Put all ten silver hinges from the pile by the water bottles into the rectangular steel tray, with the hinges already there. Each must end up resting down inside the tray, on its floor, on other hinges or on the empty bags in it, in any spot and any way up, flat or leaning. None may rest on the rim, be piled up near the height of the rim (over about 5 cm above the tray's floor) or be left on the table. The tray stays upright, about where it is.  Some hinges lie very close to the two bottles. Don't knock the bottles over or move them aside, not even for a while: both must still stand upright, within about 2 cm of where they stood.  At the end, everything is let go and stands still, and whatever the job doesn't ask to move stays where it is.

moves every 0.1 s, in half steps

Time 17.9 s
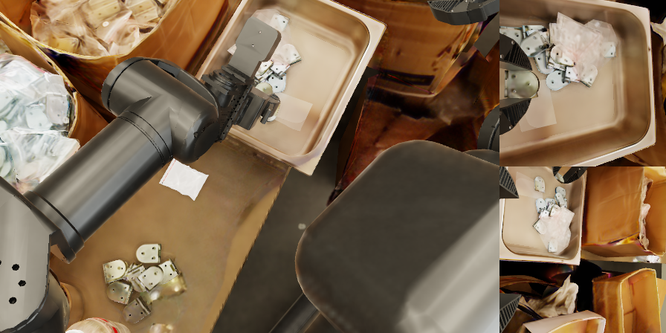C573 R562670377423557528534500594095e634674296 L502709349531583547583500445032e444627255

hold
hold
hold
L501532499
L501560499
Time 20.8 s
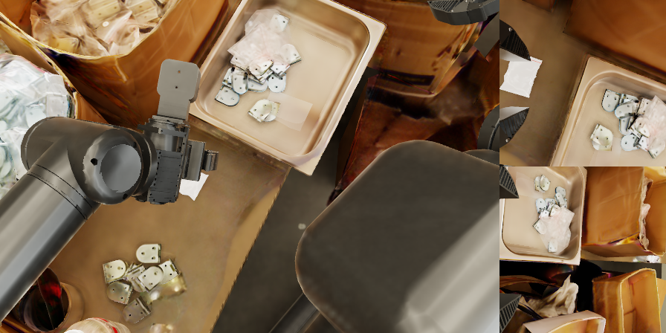C573 R562670377423557528534500594095e634674296 L469706315503594533599502485052e431619231

L386594326483474505500e465498365
L426578336484476498500e479502371
L462558365489480494500e491504395
L486534416494488494500e499502435
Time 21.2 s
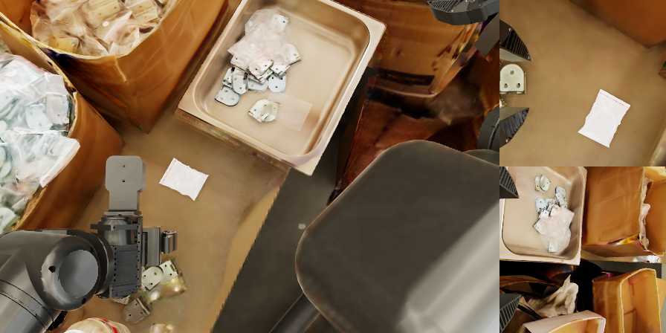C573 R562670377423557528534500594095e634674296 L455720286500597525600500501052e426619208

L497514465e499500473
L499502493
hold
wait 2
L493514504
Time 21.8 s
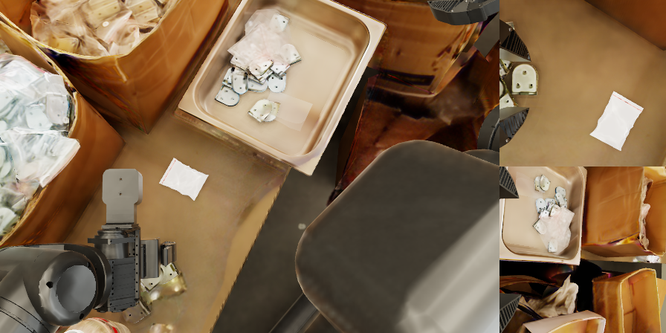C573 R562670377423557528534500594095e634674296 L455721283500597525600500502052e426620205

L489528505500502503500
L493540501
L500542497
L502528496499500499478
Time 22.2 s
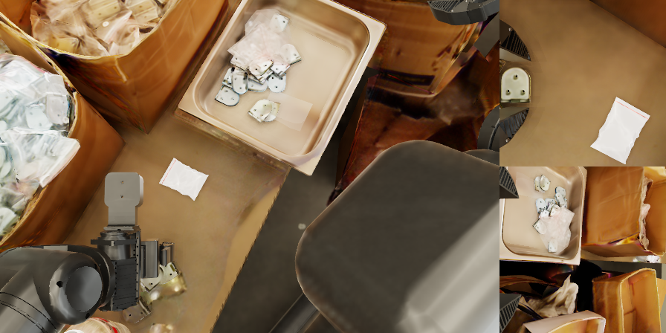C573 R562670377423557528534500594095e634674296 L453728284499597525600501501051e426622207

L503512497499500499478
L500502500500500500482
L500502500500500500490
L500502500500500500490
L500502500500500500490
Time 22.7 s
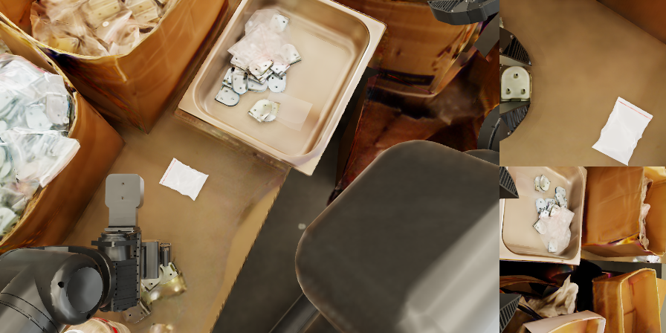C573 R562670377423557528534500594095e634674296 L454728284499597525600500501041e426622207

L500458500
L501414499
L509384527513512499490
L523386547526524498490
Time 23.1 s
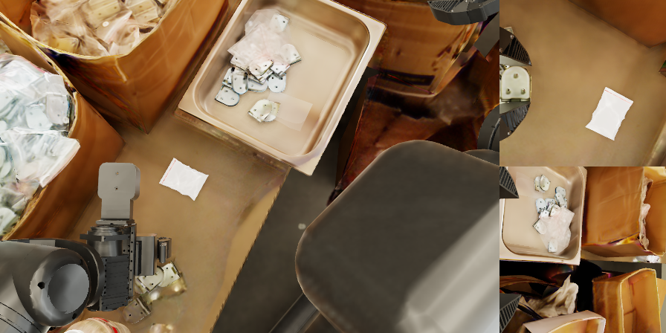C573 R562670377423557528534500594095e634674296 L456713286503596529600498496041e427616203

L537394559528526498490
L545400565528526498490
L548402568528528498490
L549402569527528496490
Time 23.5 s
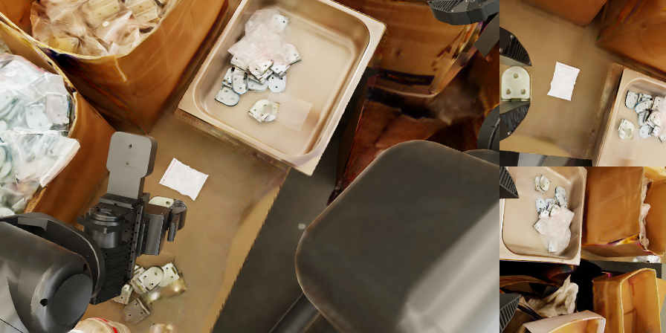C573 R562670377423557528534500594095e634674296 L465693298513588545597498476041e428610201

L529440542517516498490
L507478516507506502490
hold
hold
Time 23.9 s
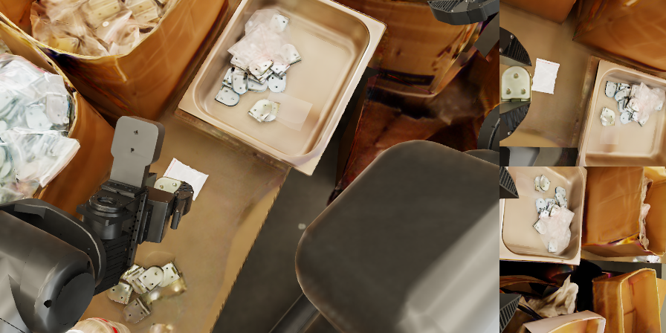C573 R562670377423557528534500594095e634674296 L467688302515586549596499472041e428609202

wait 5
L503500509e500500508
L509508527501504499490e499500531
L519520557501510499490e499502562
L532536580501516499490e502506592
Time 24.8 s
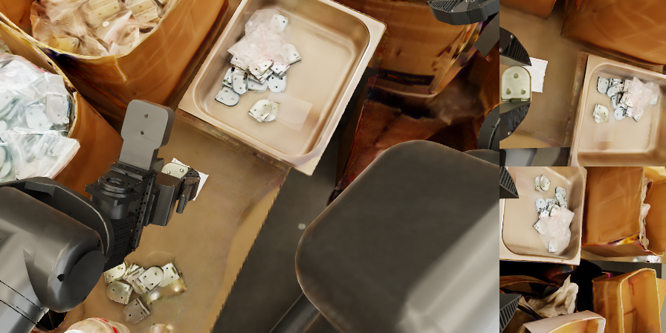C573 R562670377423557528534500594095e634674296 L471690310518585549594500466041e428609211

L552544597503522497490e510512612
L570552605504526496490e520520625
L590558605504530496490e533528629
L608560599504534496490e544536630
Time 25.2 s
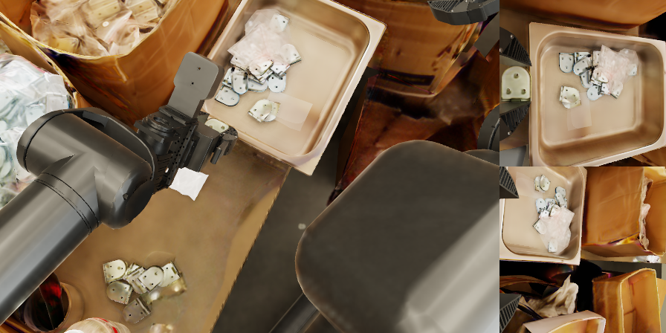C573 R562670377423557528534500594095e634674296 L487700332531583547584499446041e433613236

L620556587506534494490e553538619
L619550572506532494490e557538603
L608544552506528497490e555536583
L587532536506522497490e545528559
